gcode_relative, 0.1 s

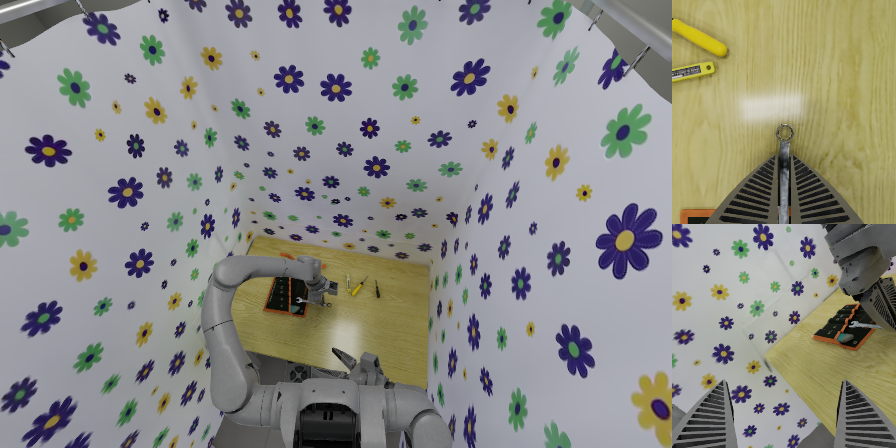R 169 31 185, 40 87 -30, 65 -50 -57, 119. L 446 66 42, -1 -8 -100, -99 14 0, 10. Camera -62 -25 1293, 62 2 -79, 3 -100 -1

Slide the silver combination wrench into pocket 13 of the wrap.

T2 G91 G1 X0.3 Y1.4 Z-2.9 A0.0 B0.0 C0.0 S4.5
